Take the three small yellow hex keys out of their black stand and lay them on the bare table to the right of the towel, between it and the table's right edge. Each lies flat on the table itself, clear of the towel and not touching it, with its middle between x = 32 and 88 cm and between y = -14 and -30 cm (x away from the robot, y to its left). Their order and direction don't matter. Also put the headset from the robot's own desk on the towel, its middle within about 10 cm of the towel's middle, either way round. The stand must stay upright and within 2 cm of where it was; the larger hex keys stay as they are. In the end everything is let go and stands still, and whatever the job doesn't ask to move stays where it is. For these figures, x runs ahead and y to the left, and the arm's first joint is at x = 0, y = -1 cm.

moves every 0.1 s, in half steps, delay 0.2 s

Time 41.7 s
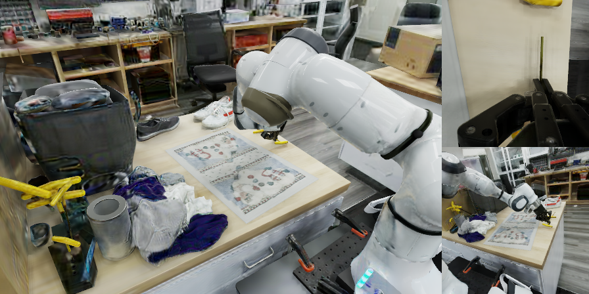C532 R560661522520589541578460548015e534549397

hold
hold
hold
hold
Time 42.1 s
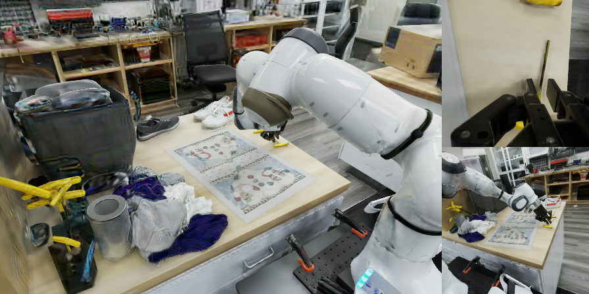C532 R560661522520589541578460548020e534548396

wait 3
R495484491
R492466483
R479430461500498498500
R470398440501496494500
R448384404502486484500
R432386376503478476500
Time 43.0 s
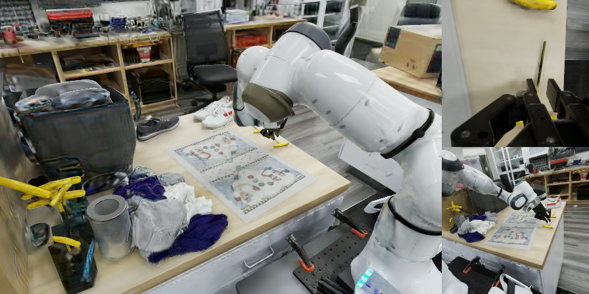C532 R559656521519589542579461547020e533545393

R418406354504470466506e445462305
R416424344507464459506e447492287
R417432346512460453507
R422432355515458447500
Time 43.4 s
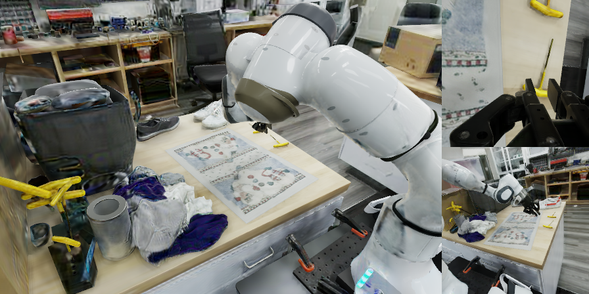C532 R546641505521586546569454556024e528536372

R426428369519458446505
R425422379523458447500
R423420383525458447505
R418418384527458447500e534604289
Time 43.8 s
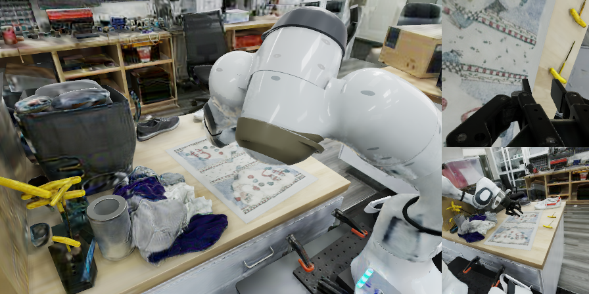C532 R530635479526581553543442569031e525536341

R414416386529458447500e551612299
R410414387531456448500
R408414387533456450500
R404414387533454450500
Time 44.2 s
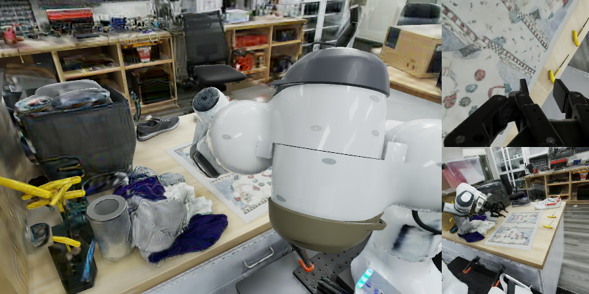C532 R514629455529571564507432573035e533545311

R402416384533454452505
R399418382532454454505
R393422379530454456505
R387424378530452456500
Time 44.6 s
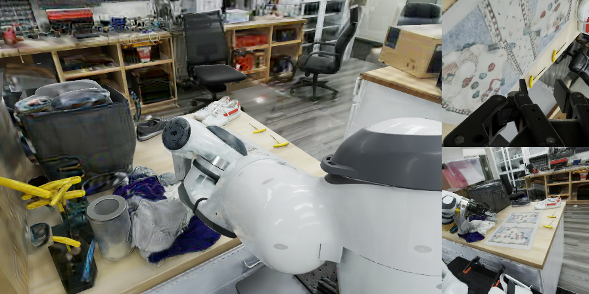C532 R502624436528561574478429566038e544553292

R381426375528452453500e581570436
R379430373528450453500
R376434371528450453500
R374436368528450455500
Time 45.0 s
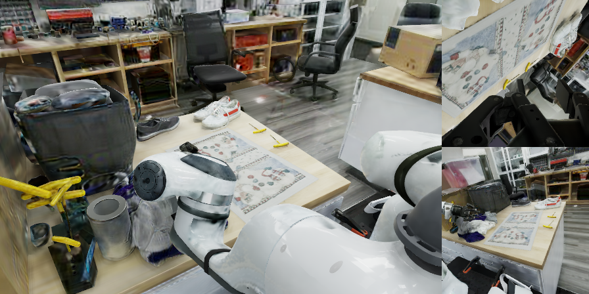C532 R488620415520550584448433552041e557558281

R374442367528450455500
R375448363526450455500
R373456360526452455500e524524487
R371466358526452455500
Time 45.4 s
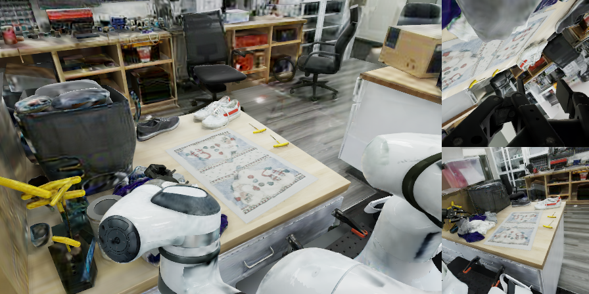C532 R469616392505540591421446528041e566562276

R369480360526452455500
R367492360524452457500
R365508363524452459500
R360520369524454459500
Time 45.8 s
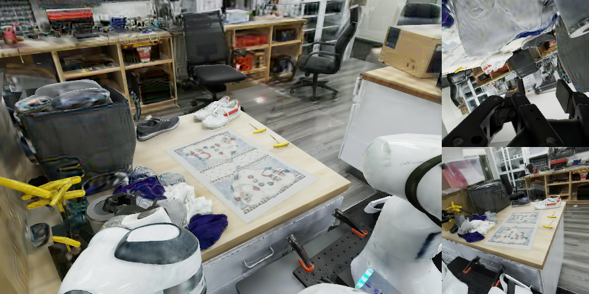C532 R453615370491535593406465504041e568563275

R356534380523456461500
R353544390523458463500
R365546410522464469500
R377546423521468475500
